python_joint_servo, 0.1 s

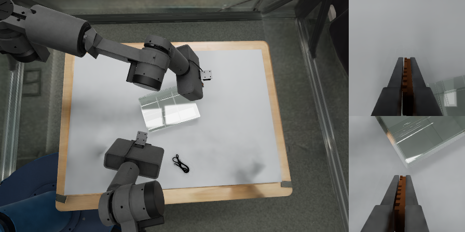R joints -150 -96 68 -120 58 29, 368 58 69, 33 41 -85, 77 -63 0, 0. L joints -35 97 -33 -72 56 -23, 612 142 73, 44 -16 -89, -37 -93 -1, 0. Camera 389 -33 727, 15 18 -97, 89 -45 5
right.servo_j([-2.610, -1.677, 1.192, -2.086, 1.006, 0.508])
right.gripper.move(0.000)
left.servo_j([-0.611, 1.695, -0.578, -1.250, 0.978, -0.403])
left.gripper.move(0.000)

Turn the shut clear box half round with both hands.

right.servo_j([-2.614, -1.717, 1.157, -2.095, 1.022, 0.530])
left.servo_j([-0.608, 1.728, -0.518, -1.269, 0.970, -0.371])
